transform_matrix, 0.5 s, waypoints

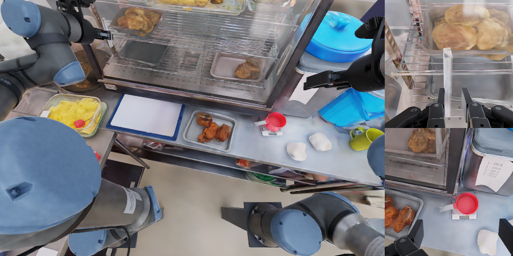R 375 -364 416, 47 -1 -88, 0 -100 1, 87. L 687 342 354, 75 -16 -64, -21 -98 0, 22. Camera 75 2 767, 43 0 -90, 0 -100 0
right matrix: 0.881 -0.004 0.473 0.375 0.003 -1.000 -0.015 -0.364 0.473 0.015 -0.881 0.416; gripper: 0.087
left matrix: 0.627 -0.209 0.750 0.687 -0.130 -0.978 -0.163 0.342 0.768 0.005 -0.640 0.354; gripper: 0.022

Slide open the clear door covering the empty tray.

left matrix: 0.625 -0.210 0.752 0.679 -0.130 -0.978 -0.165 0.307 0.769 0.005 -0.639 0.355
